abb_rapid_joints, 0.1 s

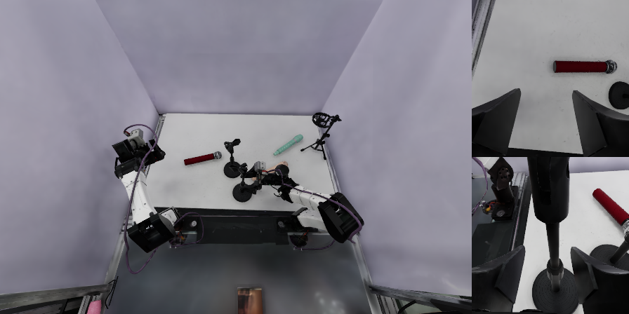R joints 33 70 17 47 -55 0, 169 -27 174, 3 100 -4, 100 -4 -6, 61. L joints 30 61 60 -41 25 0, 281 392 243, 80 0 -60, 20 -94 28, 66. Camera -168 -9 978, 51 2 -86, 1 -100 -1
T_ROB_R: MoveAbsJ [32.7,69.8,17.5,47.2,-54.8,-0.1], vmax, fine, tool0;
T_ROB_R: g_MoveTo 61.1;
T_ROB_L: MoveAbsJ [30.5,60.6,60.1,-40.6,24.9,-0.3], vmax, fine, tool0;
T_ROB_L: g_MoveTo 66.2;

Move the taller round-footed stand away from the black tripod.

T_ROB_R: MoveAbsJ [33.3,70.1,19.4,48.4,-53.2,-0.5], vmax, fine, tool0;
T_ROB_R: g_MoveTo 19.5;
T_ROB_L: MoveAbsJ [30.5,60.7,60.1,-40.6,24.9,-0.2], vmax, fine, tool0;
T_ROB_L: g_MoveTo 66.8;
